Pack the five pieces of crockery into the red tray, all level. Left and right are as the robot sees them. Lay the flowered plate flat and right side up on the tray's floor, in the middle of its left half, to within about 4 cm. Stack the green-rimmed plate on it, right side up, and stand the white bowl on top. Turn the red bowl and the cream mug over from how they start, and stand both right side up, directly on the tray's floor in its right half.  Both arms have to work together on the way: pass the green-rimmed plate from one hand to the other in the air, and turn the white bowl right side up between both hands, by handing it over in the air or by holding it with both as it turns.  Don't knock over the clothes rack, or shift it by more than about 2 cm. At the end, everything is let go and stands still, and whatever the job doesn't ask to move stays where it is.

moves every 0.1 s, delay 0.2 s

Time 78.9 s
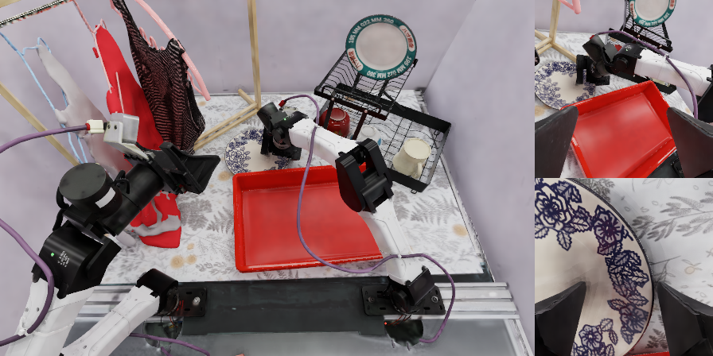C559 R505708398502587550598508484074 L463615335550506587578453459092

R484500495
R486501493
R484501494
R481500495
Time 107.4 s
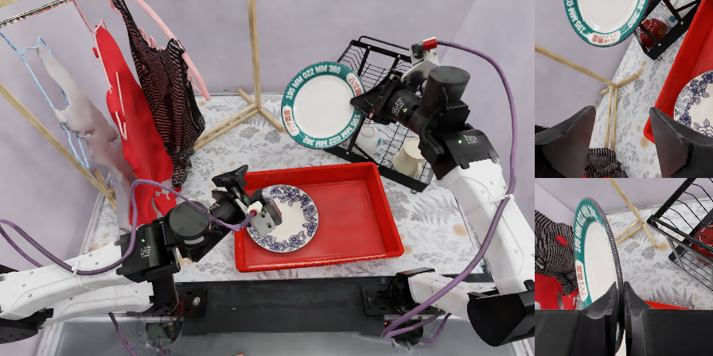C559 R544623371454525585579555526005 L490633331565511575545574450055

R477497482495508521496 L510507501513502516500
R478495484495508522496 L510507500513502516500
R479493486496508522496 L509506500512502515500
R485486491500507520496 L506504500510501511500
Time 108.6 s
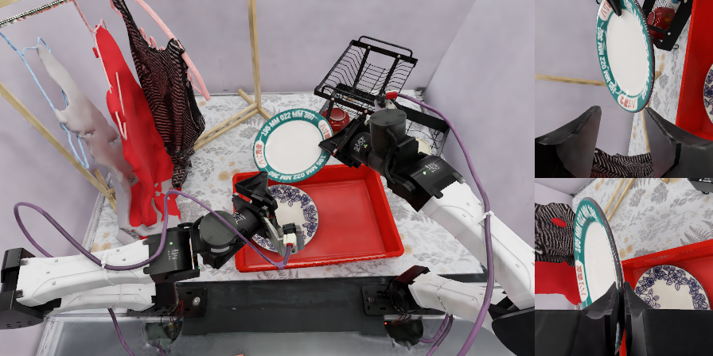C559 R529641358460544581571571497005 L498637330566514574517593467045

R489473499506503517496 L502504500504500505500
R490472500507503516496 L501503500504500504500
R492471502508503515496 L501502500503500503500
R494469504509503515496 L500502500
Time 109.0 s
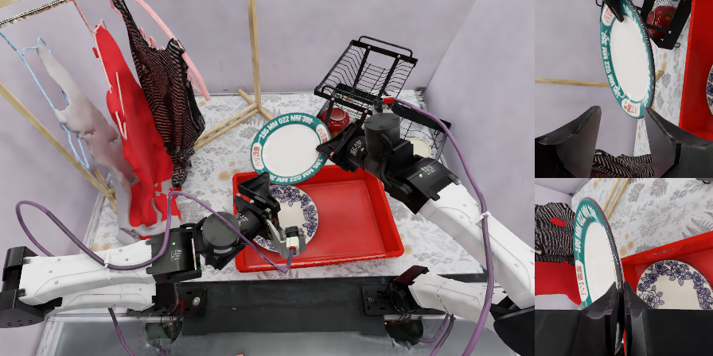C559 R527643357460545580569572493005 L498637330566515573512594469045

R495467504509502515496 L500502500
R495467504509502514496 L500502500
R495467504510502514496 L500503500
R494467505510501513496 L500503500
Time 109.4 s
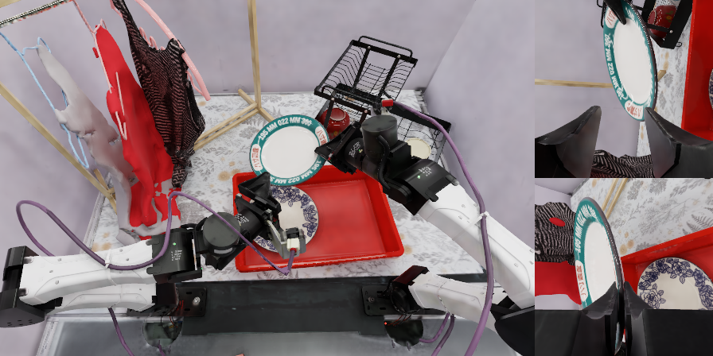C559 R527643356461546580568573492005 L498637330566515573511595470045

R494471506510501512496
R493474509509500509496
R493479509508500507496
R494483507507499505496
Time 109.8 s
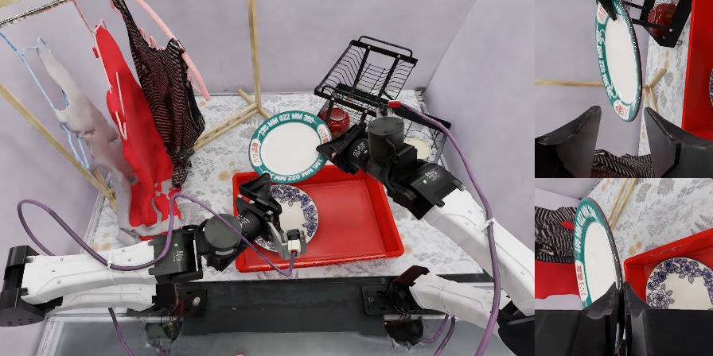C559 R528640356459541581563577492005 L499638330566515574510595471045

R495486506505499504496
R496490504504499502496
R498495503
R499499502
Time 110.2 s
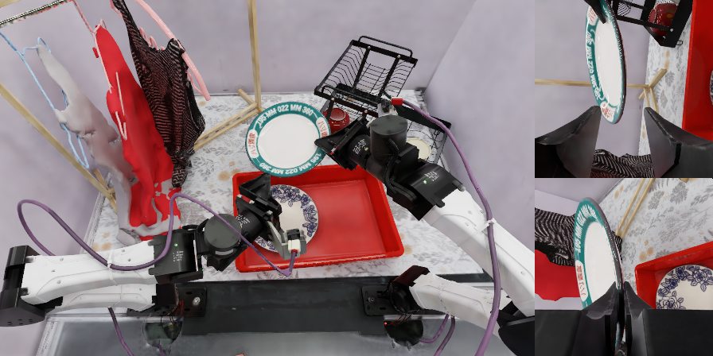C559 R526636357458535584559580496005 L498638330566515574511595471045

hold
R500502501
R500502501
hold
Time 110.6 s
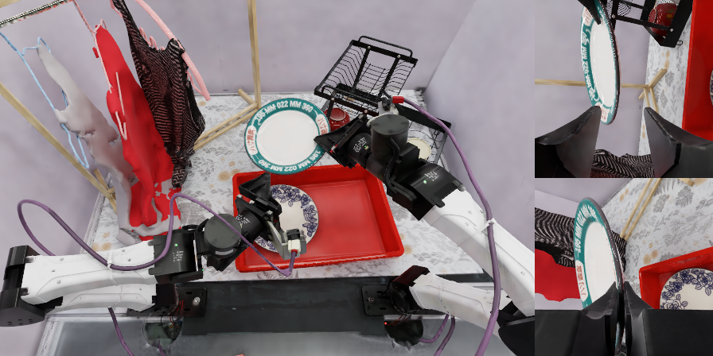C559 R526635358457533584558581497005 L498638330566515574511595471045

hold
hold
hold
hold
